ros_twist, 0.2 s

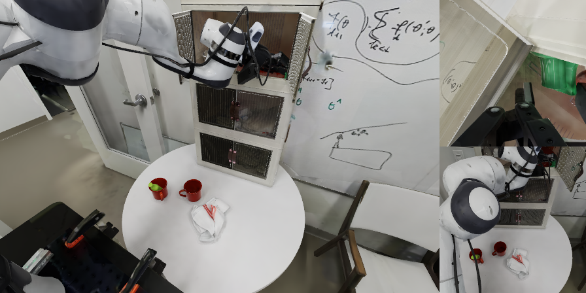R 888 -220 602, 52 -77 -38, 56 64 -53, 41. Camera 117 -355 821, 68 38 -62, 49 -87 0

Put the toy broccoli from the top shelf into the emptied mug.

twist: {linear: {x: -0.009, y: -0.005, z: -0.006}, angular: {x: 0.00, y: 0.00, z: 0.00}}
gripper: {position: 0.040}
